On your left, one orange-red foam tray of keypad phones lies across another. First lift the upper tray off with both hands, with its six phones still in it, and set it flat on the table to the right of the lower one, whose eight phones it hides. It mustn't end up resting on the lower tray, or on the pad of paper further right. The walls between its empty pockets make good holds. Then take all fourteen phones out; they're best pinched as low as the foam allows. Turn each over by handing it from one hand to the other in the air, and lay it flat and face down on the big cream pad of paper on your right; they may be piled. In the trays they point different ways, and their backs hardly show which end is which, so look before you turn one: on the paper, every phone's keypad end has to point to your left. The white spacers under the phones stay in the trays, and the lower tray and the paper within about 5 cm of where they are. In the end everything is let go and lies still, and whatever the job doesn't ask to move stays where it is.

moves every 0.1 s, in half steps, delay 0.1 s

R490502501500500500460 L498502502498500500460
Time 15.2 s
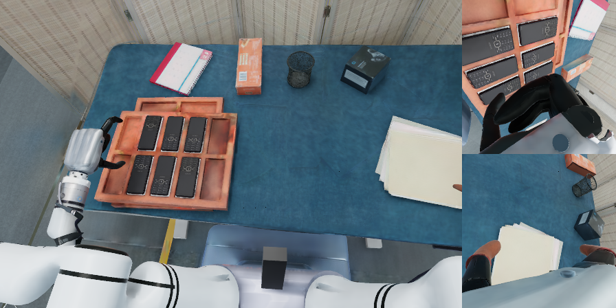C562 R613667325451572549511449585103e624599247 L411665346547574548507442581098e387600266

R482502504498498500460 L496504502498500500460
R461506508496498502460 L492508505496500500467
R445510511494496501476 L491514507494500501482
R431512515494496503493 L489516509492500503495
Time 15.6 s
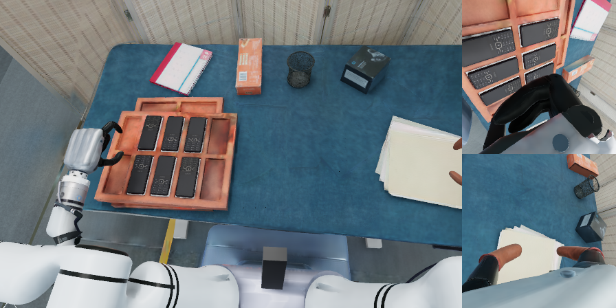C562 R606668326451573547509451587036e624599248 L410666347547575547507444583039e387600267

R429512515494496503500 L489516509492500503500
R429512513494496505500 L489514509
R431510515494496503500 L489516509494500503500
R429512515492496503500 L489516509492498501500
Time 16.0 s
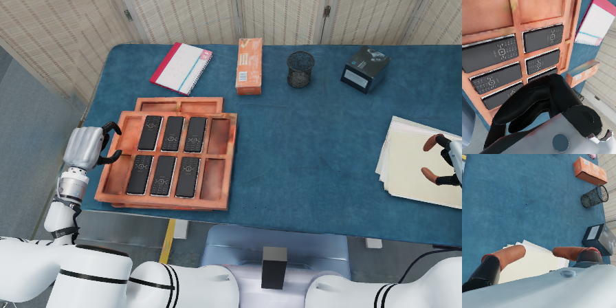C562 R593671329450576543507454589036e624601251 L408669348546578543508448585039e387599268

R429510515492496503500 L489516509492500501500
R429510515492496503500 L487516509492500503500
R427510515494496503500 L487516509490500503500
R427510513494494505500 L489514509490500503500
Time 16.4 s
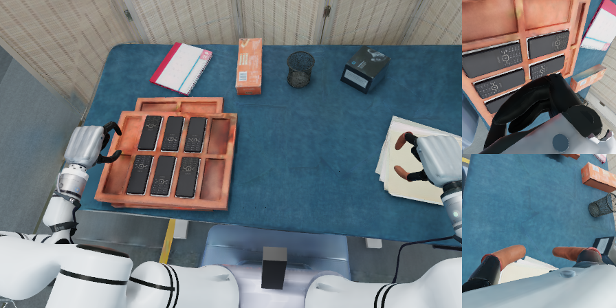C562 R579673332450578537504459591036e623605255 L406673350545581538508453588039e387598270

R427510513492494505500 L487514509492500503500
R429510515492496503500 L489516509492500503500
R427510515492496503500 L487516509492498503500
R427510513492496503500 L489516511492498501500
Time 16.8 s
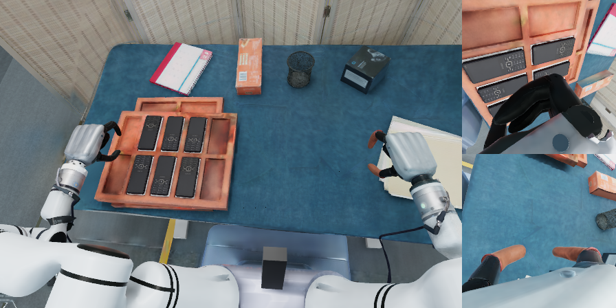C562 R565676335448580532501464593036e621612261 L403676352543583534509459591039e388596273

R425510513492494505500 L487516509492500501500
R425508513492494505500 L487514509492500503500
R427510515494496503500 L487514509492500503500
R427508515494496503500 L489514509492500503500
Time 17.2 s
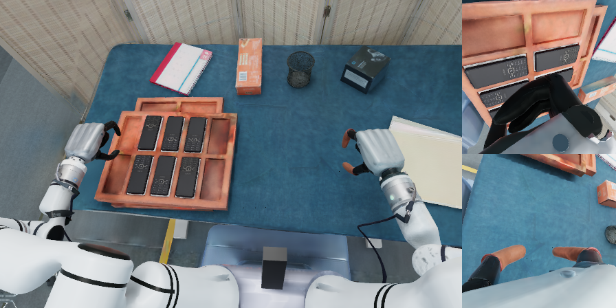C562 R551679338447581526498469595036e617620269 L401679354543585529509464593039e389596275

R429508513492496503500 L487516509490500503500
R429508515492494505500 L489516509490500503500
R427508515494494505500 L487514509492500503500
R429510515494496501500 L489516509492498501500
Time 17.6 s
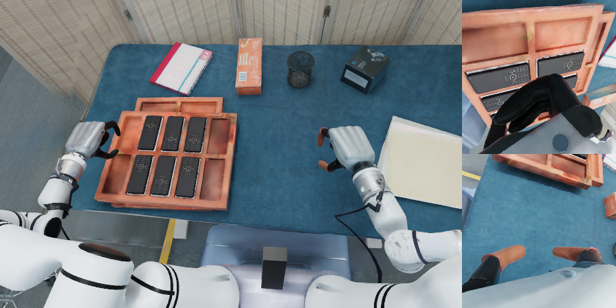C562 R537681340445581520495474596036e609627278 L399682355541588524509470595039e389595277

R429510513494496501500 L489516509492498503500
R429508515494496503500 L489516509492500503500
R431510515492496503500 L489516509492500501500
R431510515492496501500 L489516509492500501500
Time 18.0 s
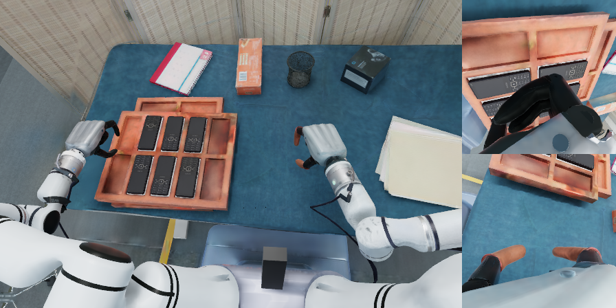C562 R523684343445582514493479597036e599633286 L396685357540590520509475596039e390595279

R431510515494496501500 L491516509492500503500
R429508515494496501500 L491518509492500503500
R431510515494496501500 L493518509490500501500
R429510515494494501500 L491518507490500503500
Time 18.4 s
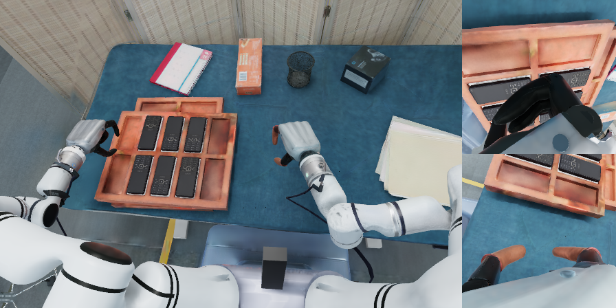C562 R509686346444583508490483598036e587635293 L394689359539591514509481598039e391595282

R429512513492494501500 L491516507492500503500
R429510513492496501500 L491518507492500501500
R429510513494496501500 L493520507492500503500
R429510513494494503500e439484530 L493518507492500503500
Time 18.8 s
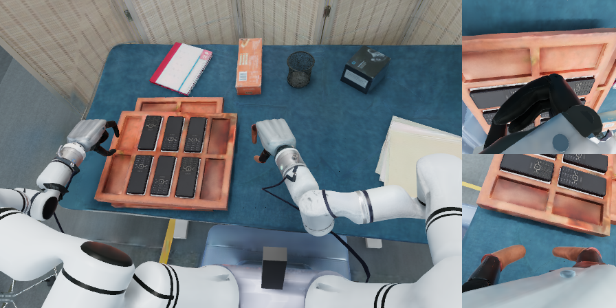C562 R495689349444583502487488598036e576636298 L392692360537592509509487599039e392595284

R431510513492494501500e439476530 L493518507492500501500
R431510515494494499500 L493520507492500503500
R429510515494496501500 L496522504490500503500
R429514511492496501500 L496520504490500501500
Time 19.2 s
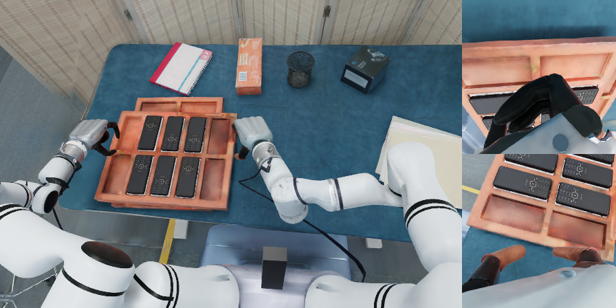C562 R481691352444583496483493598036e564633303 L390696362536593504509493599039e393596287

R458506506e458472518 L496510504
R464510505496496500500e462468518 L498512502496500502500
R465514511498494496500 L500514502494500503500
R467512507 L500512500
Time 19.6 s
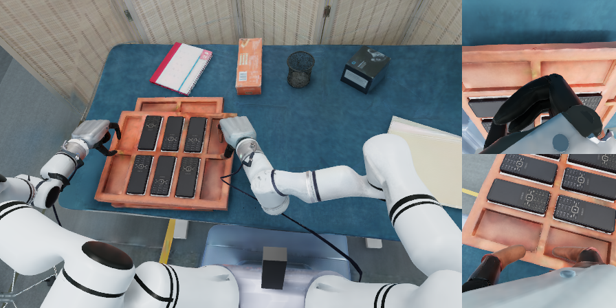C562 R472694354444583492481497598036e555629305 L390699362535594500509497600039e394597288

R472514503496498500500 L500508502496500500500
R478518504e470482505 L500510500
R482516504496498500500e473476507 L500508500496500500500
R488512501 L500506500
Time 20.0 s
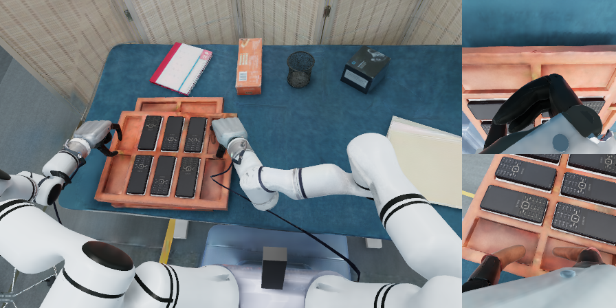C562 R467697354444582489480500598036e550628305 L390700362535594498509499600039e395598289

R494510505 L500504500
R496514500 L500504500
R498514498e488488503 L502506500
R498512498e488484505 L500506500
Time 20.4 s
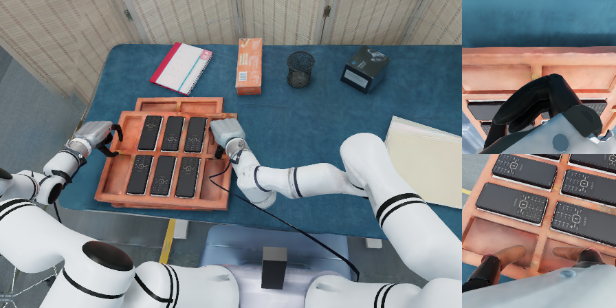C562 R466700354443582488480500598036e547627305 L390701362534594497509500600039e395598290

R500510500 L500504500
R500508502 L500502500
R500506500
Re498492504
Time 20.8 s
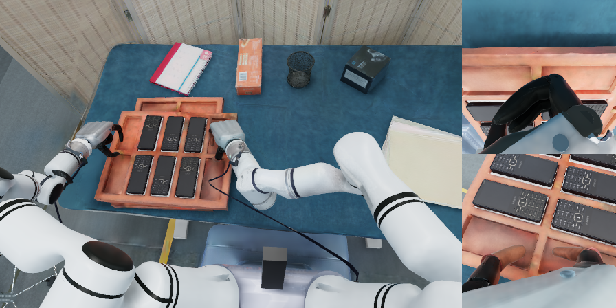C562 R467701355444582489480500598036e546626305 L390701362534594497509500600039e395599290

Re498490504
hold
hold
hold
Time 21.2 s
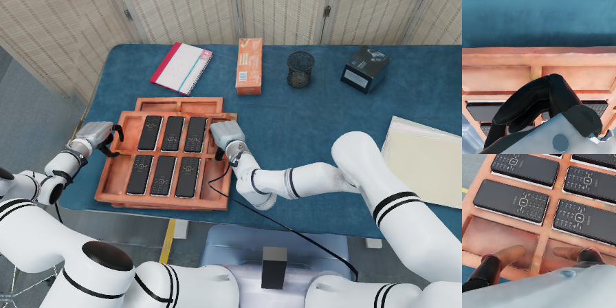C562 R467701354444582488479500598036e545625305 L390702362534594497509500600039e395599290

R500504500 L500506498
R500510500 L500512498
R500514500 L500516498
R500516496498498500500 L500514498
R500514498e490490501 L500514496
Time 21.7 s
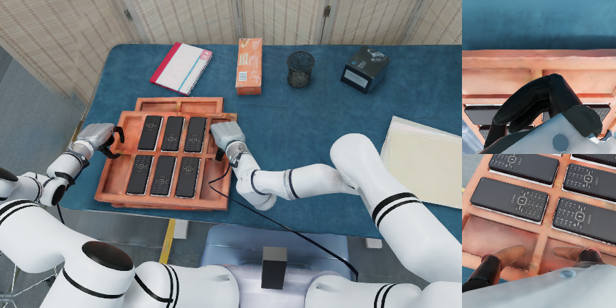C562 R467703355444582488479500598036e544626305 L390704362534594497509500600039e395601290

R500512500e486488501 L502514498
R500512500 L502514498
R500514500 L500514500
R500514498 L500512500
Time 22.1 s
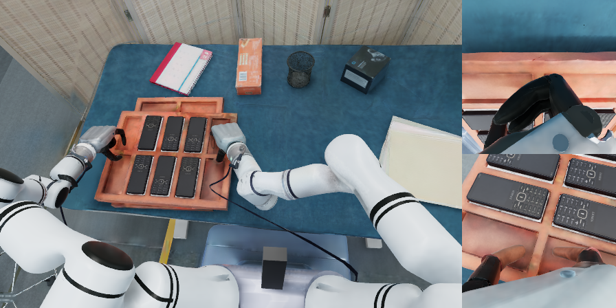C562 R467706355444582488479500598036e543625305 L390707362534594497509500600039e395604290

R500514498 L502512500
R500514500e486494497 L500512500
R500512498e484490500 L500510498
R500508498 L500508498
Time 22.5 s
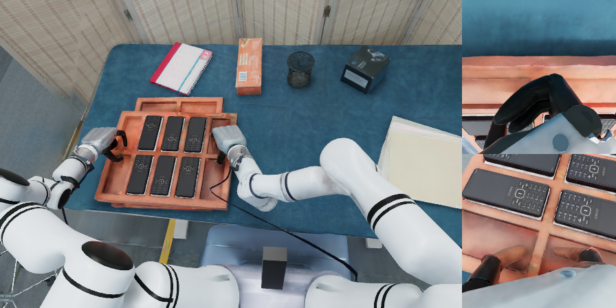C562 R466709354444582487479501598036e541626304 L390709362534594497509500600039e396607290

R500506500 L500506500
R500508500 L500506500
R498510498 L502508500
R500508498e488494497 L502508500
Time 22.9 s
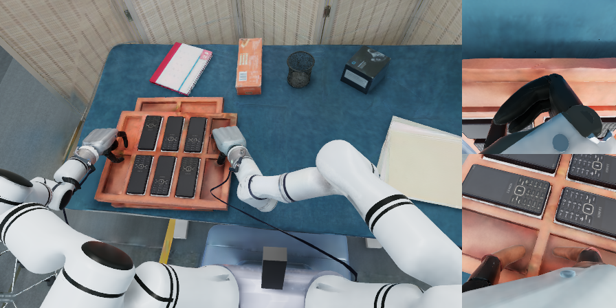C562 R467710355444582488479500598036e540626304 L390711362534594497509500600039e396608290

R500508498e486492499 L500508500
R500500500500500500500 L500500500
R500500500 L500500500
hold
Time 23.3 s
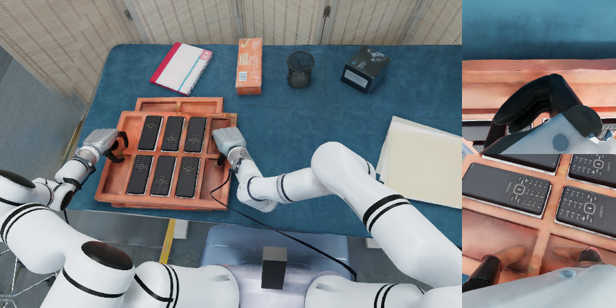C562 R467710355444582488479501598036e539625303 L390711362535594497509499600039e396609290

hold
hold
R500500500502498498485 L500500498498500500483
R500502500502496498485 L500500498498500502483
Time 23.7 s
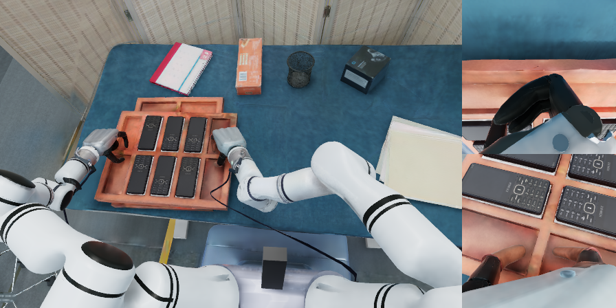C562 R466710355444582488479500598028e539625303 L390712362534594497509500600030e396609290

R500502500502498498477 L500500500500500502475
R500502500502500500482 L500500502500500500482
R500502500502500500489 L500500502500500500492
R500502500500498498490e492492501 L500500502500500500492
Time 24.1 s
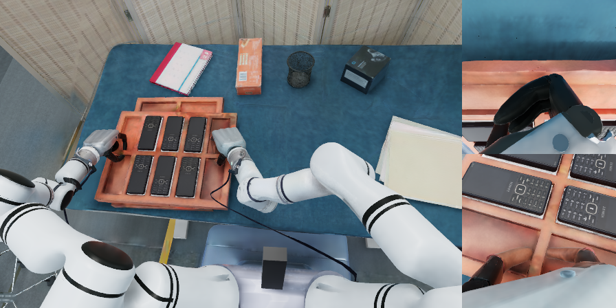C562 R466711354444582488479500598016e538625303 L390712361534594496509501600014e396609290

R502502502500498498490e494492501 L500500500500500500492
R500502500
hold
hold
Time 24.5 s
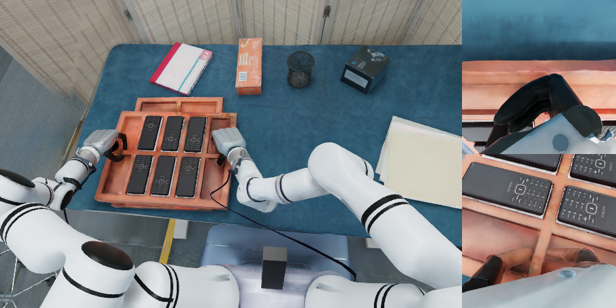C562 R466711355444582488479500598016e538624304 L390712361534594496509501600014e396608290

R502492500 L500490500
R502482500 L500478500
R524472498 L522470500
R544466500 L544464502
R562476500 L562472500
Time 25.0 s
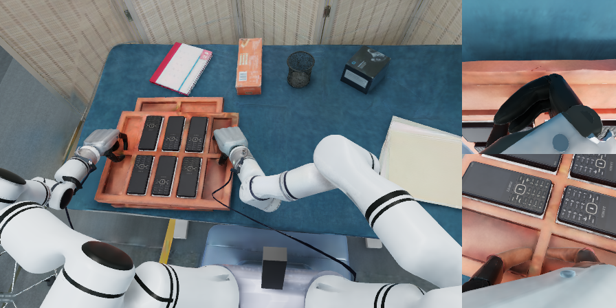C562 R471707353445582487479501598016e542621306 L394708360533594495509502600014e396603290

R570488497 L566484498
R572494495 L570490497
R572494495 L570490499
R574496497 L570492499
